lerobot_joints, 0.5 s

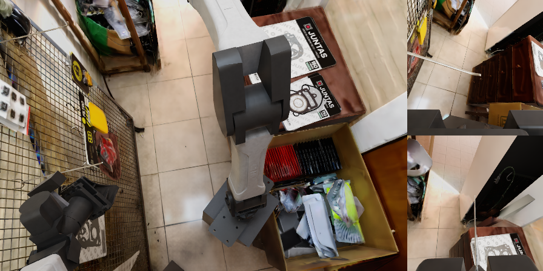R joints -36 112 101 -27 21 -11, 387 -577 384, 39 -73 -57, -67 -64 37, 2. L joints -28 106 41 19 26 -20, 291 -38 171, 35 -68 -64, -43 -73 53, 27. Camera 53 -116 889, 19 -26 -95, -79 -61 1
{"right_j1.pos": -35.5, "right_j2.pos": 111.6, "right_j3.pos": 101.4, "right_j4.pos": -27.2, "right_j5.pos": 21.5, "right_j6.pos": -10.7, "right_grip.pos": 3, "left_j1.pos": -28.0, "left_j2.pos": 105.7, "left_j3.pos": 41.4, "left_j4.pos": 18.5, "left_j5.pos": 26.0, "left_j6.pos": -19.8, "left_grip.pos": 36}

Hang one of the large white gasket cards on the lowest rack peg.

{"right_j1.pos": -48.0, "right_j2.pos": 107.4, "right_j3.pos": 106.7, "right_j4.pos": -51.1, "right_j5.pos": -24.8, "right_j6.pos": 10.4, "right_grip.pos": 0, "left_j1.pos": -27.9, "left_j2.pos": 120.3, "left_j3.pos": 63.3, "left_j4.pos": 35.0, "left_j5.pos": 51.7, "left_j6.pos": -70.3, "left_grip.pos": 57}
